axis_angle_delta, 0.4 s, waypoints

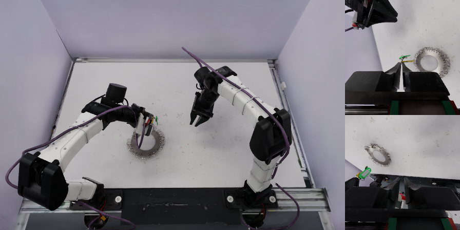R 272 -84 160, -1 27 -96, -27 -93 -25, 12. L 278 92 188, 14 -81 -57, -73 30 -61, 3. Camera -172 9 946, 52 0 -86, -1 -100 0

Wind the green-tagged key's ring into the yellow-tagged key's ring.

right position: -0.2 2.6 0.0; rotation: 0.55 -0.47 -0.69 7.1; gripper: 1.1
left position: -0.9 4.0 2.3; rotation: 0.03 0.69 0.73 24.9; gripper: 0.0
